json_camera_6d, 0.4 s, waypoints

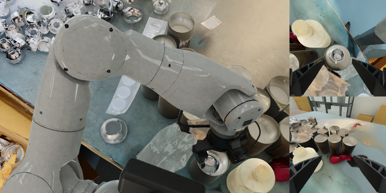R 487 244 708, 0 -48 88, 100 -1 0, 89. L 198 162 794, 6 59 81, -93 34 -17, 88. Camera 989, 0 -44 -90
{"right": {"position": [0.487, 0.244, 0.708], "rotation": [-0.008, -0.879, -0.476, 1.000, -0.007, -0.003], "gripper": 0.089}, "left": {"position": [0.198, 0.162, 0.794], "rotation": [0.372, 0.736, -0.566, -0.926, 0.336, -0.172], "gripper": 0.088}}

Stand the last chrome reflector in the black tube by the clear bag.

{"right": {"position": [0.487, 0.244, 0.708], "rotation": [-0.008, -0.879, -0.476, 1.000, -0.007, -0.003], "gripper": 0.089}, "left": {"position": [0.200, 0.152, 0.774], "rotation": [0.372, 0.735, -0.566, -0.926, 0.340, -0.167], "gripper": 0.090}}
